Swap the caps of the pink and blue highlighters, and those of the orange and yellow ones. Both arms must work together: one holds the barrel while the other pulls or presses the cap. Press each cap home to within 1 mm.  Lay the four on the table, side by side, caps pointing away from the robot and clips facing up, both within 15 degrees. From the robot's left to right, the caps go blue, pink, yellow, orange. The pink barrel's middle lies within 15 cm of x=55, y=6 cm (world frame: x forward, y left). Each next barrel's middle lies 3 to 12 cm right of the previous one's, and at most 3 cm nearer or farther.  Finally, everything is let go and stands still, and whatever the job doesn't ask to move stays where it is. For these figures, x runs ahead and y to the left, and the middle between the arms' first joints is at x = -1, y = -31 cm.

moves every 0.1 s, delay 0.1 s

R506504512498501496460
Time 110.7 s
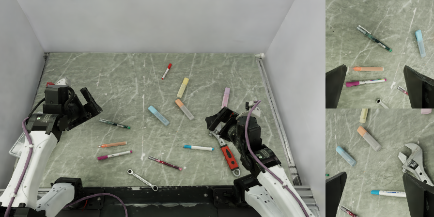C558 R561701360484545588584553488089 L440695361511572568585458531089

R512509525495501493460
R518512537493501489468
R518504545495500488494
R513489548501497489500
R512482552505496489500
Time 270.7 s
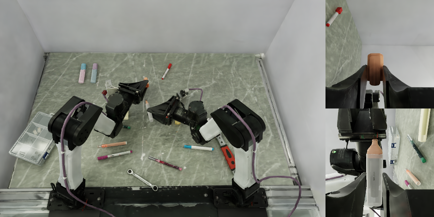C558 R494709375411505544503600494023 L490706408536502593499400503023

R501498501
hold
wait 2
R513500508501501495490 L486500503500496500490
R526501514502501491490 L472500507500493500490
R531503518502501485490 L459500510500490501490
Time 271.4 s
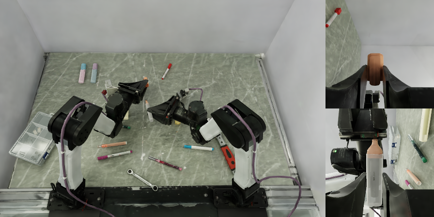C558 R495708375410505544503600495023 L489705409535502594498400502023

R533509521502502481490 L453501510499489501490
R525517515500500478490 L455502506499490501490
R521520514499499477490 L457502503499491501490
R520519516500499477490 L457499502500491501490
R520517516500499478490 L459497502500491500490
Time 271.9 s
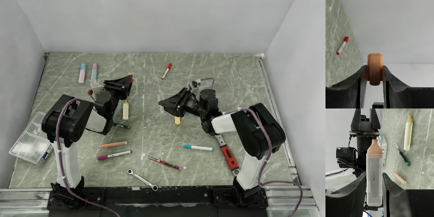C558 R507706383414518548520598500023 L471706415520502598498400503023

R523516517500500477490 L458495502500491500490
R523516516500500477490 L458495503501490500490
R523515515500500478490 L460494502501491500490
R525514516501501477490 L459495503501491500490
R527515518501501476490 L458496503500491501490
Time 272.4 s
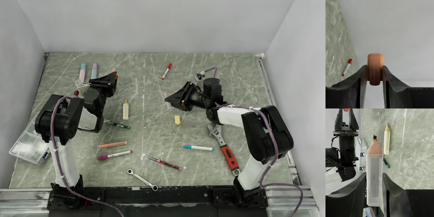C558 R515708389420535549541591502023 L454706419506502600498400502023

R527513517501502477490 L460496503500491501490
R528512518501502477490 L459496505500490501490
R529513517501502476490 L460496506500490501490
R528512517501502477490 L461495508500491501490
R532512520502502474490 L474496506500494501490
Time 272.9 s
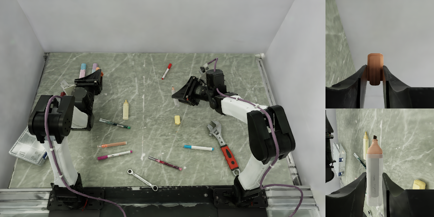C558 R523710395431550552560579505023 L436706422493501600497400501023

R536516521501503472490 L488500503499497501490
R540519523501503469490 L500505500
R542524524500503467490 L503506499497501501490
R544530523498503466490 L504506499497501501490
R545532521498504466490 L504506500497501501490
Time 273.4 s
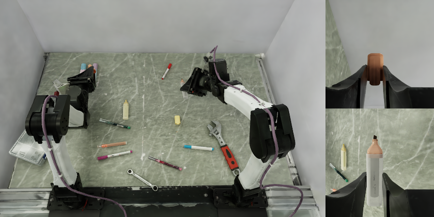C558 R533708404448561560580559509023 L430704423487499599497400499023

R546532521498504466490 L504505500497501501490
R546530521499504466490 L502504499
R546531524499504466490 L501502499
R547533524499504466490
R542539520499504470490
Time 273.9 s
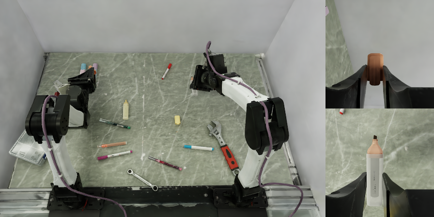C558 R545715413473572564595530508023 L430706423487503599497400502023

R536541515498503475490 L501497499
R529539511498502480490 L501497499
R524534511499502484490 L501497499
R519527508499502488490 L501497499
R516526505499502491490 L501497499
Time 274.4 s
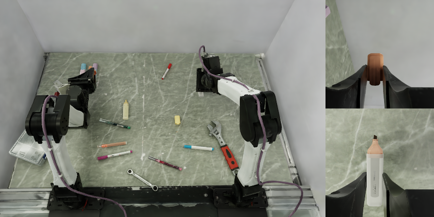C558 R553724418490575565599508506023 L430706423487503599498400503023

R514527502498502492490 L501497499
R512529500497502493490 L501497499
R512530498496502494490 L501497499
R511530497496501494490 L501497500
R511529497496501494490 L501498500
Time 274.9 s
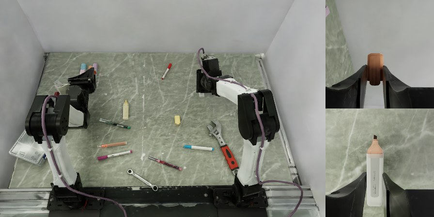C558 R554727419492574567600505506023 L430706423487503599498400502023

R510528498496501495490
R510526498496501495490
R510523497495502495490
R510521497495502495490
R510520497495502495490
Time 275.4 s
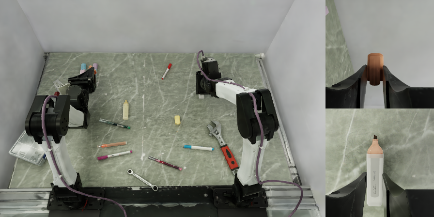C558 R554730420492574567600505506023 L430705423487502599498400502023

R510519497495502495490
R510519497496502495490
R509516497496501495490
R507509498497501497490
R504503499
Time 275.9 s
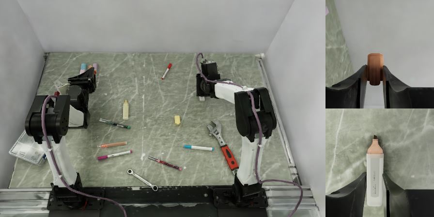C558 R556734419496576565600502505023 L430705423487502599498400502023

R502501499
hold
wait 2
R499501499499499500518
R500501499499500500518
R499500499499500500517
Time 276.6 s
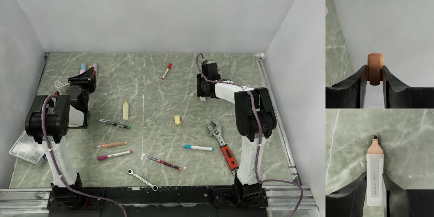C558 R557735419497576565600501504031 L430705423487502599498400502023

hold
hold
hold
hold
hold
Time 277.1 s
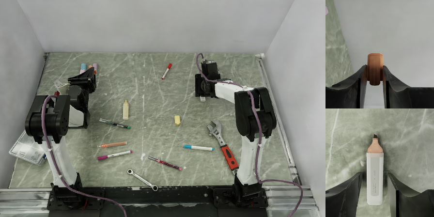C558 R557735419497577564600501504040 L430705423487502599498400502023

hold
R498484503502500501505
R498468507505500501505
R494445509507500502500
R491424511511500503500
R492430510511500503500
R477430500511500503500
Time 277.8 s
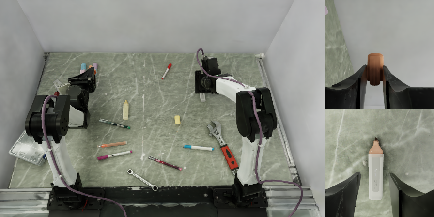C558 R556727420497577564600501504045 L430705423487502599498400502023

R460439489508500503500
R448454481505500503500
R446461480505500503500
R453465483505503504500
R473469491505505504500
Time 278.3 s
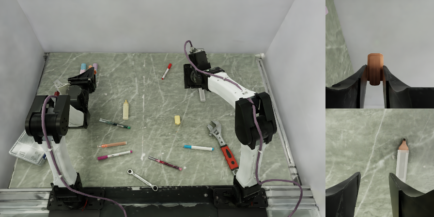C558 R541715416494574567600500509045 L430705423487502599498400502023

R473469493506505504500
R469472492506505504500
R460475488506504504500
R465477490506503504500
R465482491505503504500
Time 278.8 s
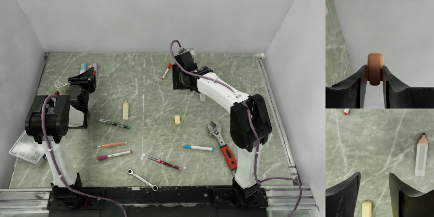C558 R528710411494573568600501508045 L430705423487502599498400502023

R467486491504504504500
R462487491504504504500
R468491492504504503500
R465493490503503503500
R466493490503504503500
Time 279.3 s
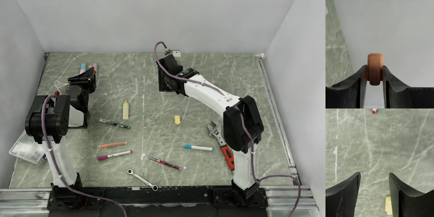C558 R514707406492571570600502508045 L430705423487502599498400502023

R461491490503504503500
R468491491503504503500
R466493489503503503500
R467494489502504503500
R461494489503504503500
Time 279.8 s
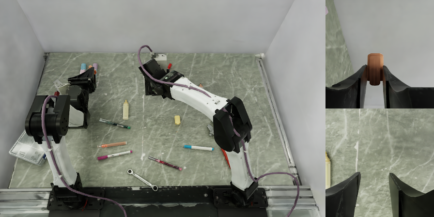C558 R501707402492570570600503508045 L430705423487502599498400502023

R468494490503504503500
R468497487502503502500
R469500488501504501500
R463500489502504501500
R471501490502504501500
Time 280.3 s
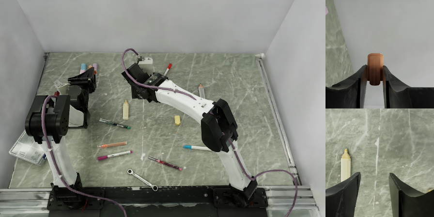C558 R487707398491570571600504508045 L430705423487502599498400502023

R474508486501503500500
R475513487500504499500
R471513491501504499500
R476512492501504499500
R485516491500503498500
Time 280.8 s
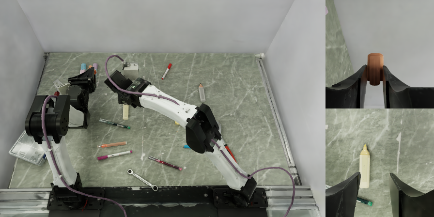C558 R474713394492570571600503508045 L430705423487502599498400502023

R495515494500503498500
R497511499501504499500
R496509501502503500500
R494507501502503501500
R495505500502502501500
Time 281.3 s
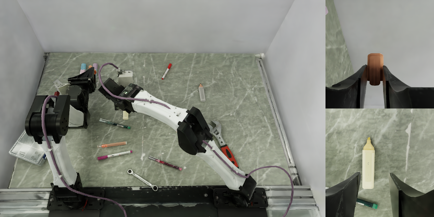C558 R471721392496573569600499507045 L430705423487502599498400502023

R494503500503502502500
R493502500503502502500
R492502500503502502500
R491505500503502502500
R492502500503502502500
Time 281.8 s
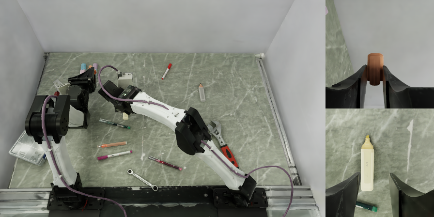C558 R471725392498574568600497507045 L430705423487502599498400502023

R493497501504502503500
R493491502504502503500
R493490502505502504500
R493490502504502504500
R494491501504502503500
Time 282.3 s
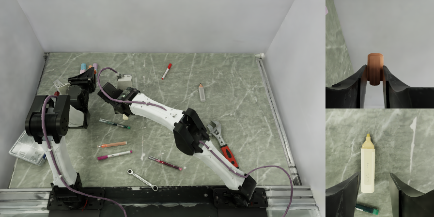C558 R471727391498574568600497506045 L430705423487502599498400502023

R495492501503501503500
R496493501503501502500
R497493502502501502500
R499494502
R500495501
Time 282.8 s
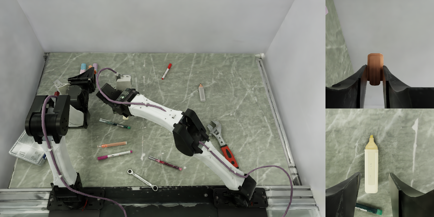C558 R469726391498572570600498505045 L430705423487502599498400502023

R500496501
R500496501
R500496501
R500496501
R500498500
hold
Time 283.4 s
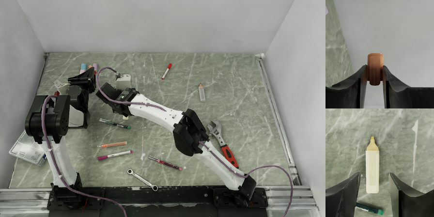C558 R469725392497571570600499505045 L430705423487502599498400502023

hold
hold
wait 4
R498506501
R495512503
R495518503
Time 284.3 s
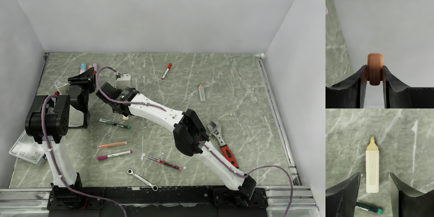C558 R469724392497571570600500505045 L430705423487502599498400502023

R497528502
R499534500498501497500
R499535500498501498500
R499534500
R499531500
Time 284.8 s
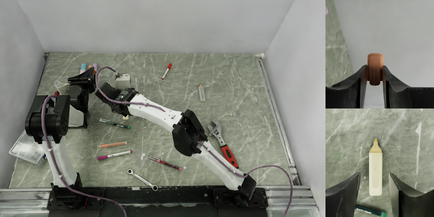C558 R468725392497571571600500504045 L430705423487502599498400502023

R500529500
R501531499
R501531499
R500528499
R500524499
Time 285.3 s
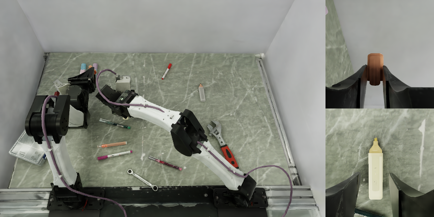C558 R467729393497571571600500504045 L430705423487502599498400502023

R500522500
R501522499
R502523498
R502523499
R502521498
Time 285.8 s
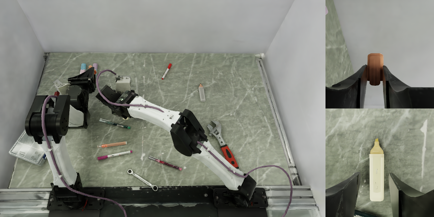C558 R467730393496571571600501504045 L430705423487502599498400502023

R501515499
R500508499
hold
R501502499
R501502499
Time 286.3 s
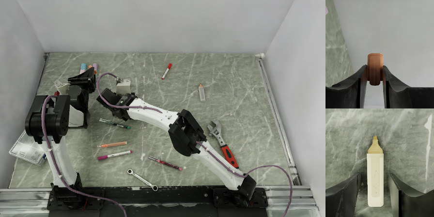C558 R467734393497571570600500503045 L430705423487502599498400502023

R501502499
R501502499
R501502499
R501502499
R501501499
R501501499
R501501499
R501501499
R501501499
R501501499
R501501499
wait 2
R501501499500499499460
R501501499500499499460
R501501499500499499469
R501501499499499499478
R501501499500499499478
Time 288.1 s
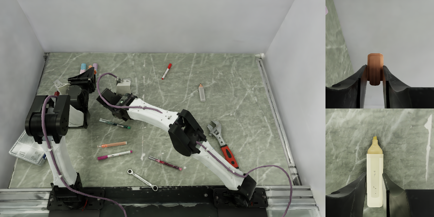C558 R467734393497571571600500503023 L430705423487502599498400502023

R501501499500499499478
R499486500501499501490 L509500497500506500490
R498471501502499503490 L519501495500512500490
R497469501502500503490 L520501495500512500490
R498454500503500506490 L522501493500513500490
R498440500505501509490 L523501492500514500490
R495426501507501514490 L526501491500515500490
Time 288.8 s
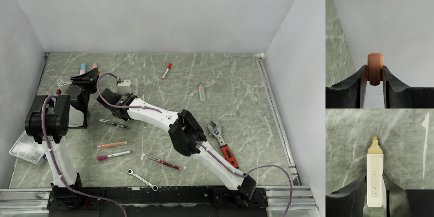C558 R468734392499572570600498503023 L435705422498502600498400502023

R494427502508501514490 L520501493500512500490
R495424500510504521490 L524502491500514500490
R496429498512507526490 L529502490500517501490
R498437496513510531490 L535502488500521501490
R492435500516512537490 L539503488500523501490
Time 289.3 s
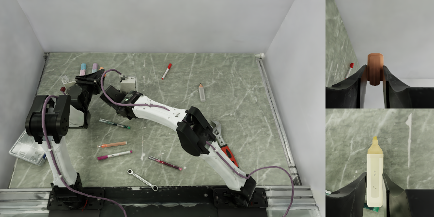C558 R473725389497570571600504501023 L443705420515502599498400502023

R487434504519513540490 L540503488500524501490
R486434506520514542490 L540503489500525501490
R486435507520514542490 L540503490499525501490
R487435507520514542490 L540504491499525502490
R488434507520514542490 L540506490498525502490
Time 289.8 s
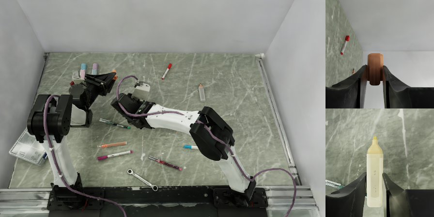C558 R477721384488561578595530491023 L457704416541500591499400501023

R490434506520515542490 L540509490498525502490
R492434506519515542490 L539511489497524502490
R493434505519515542490 L538512488497524502490
R495435505519515543490 L537511488497524503490
R497436504519515543490 L537510488498524503490
